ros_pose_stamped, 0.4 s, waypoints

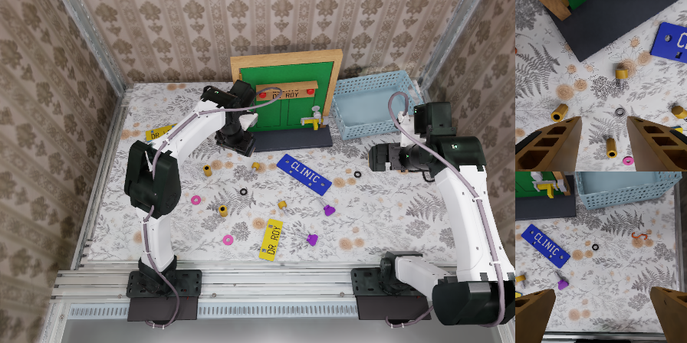R 249 -299 245, 49 1 -87, 3 -100 0, 93. L 361 104 133, 14 -8 -99, -43 -90 1, 45. Camera -181 22 950, 49 3 -87, 0 -100 -3
right_pose: {position: {x: 0.2495, y: -0.2992, z: 0.2453}, orientation: {x: -0.967, y: -0.014, z: -0.254, w: 0.003}}
right_gripper: {position: 0.0930}
left_pose: {position: {x: 0.3612, y: 0.1037, z: 0.1331}, orientation: {x: 0.972, y: -0.220, z: 0.079, w: 0.023}}
left_gripper: {position: 0.0448}

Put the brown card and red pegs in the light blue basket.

right_pose: {position: {x: 0.2495, y: -0.2991, z: 0.2453}, orientation: {x: -0.967, y: -0.013, z: -0.254, w: 0.003}}
left_pose: {position: {x: 0.3707, y: 0.0747, z: 0.0902}, orientation: {x: 0.969, y: -0.240, z: 0.054, w: 0.018}}
left_gripper: {position: 0.0441}
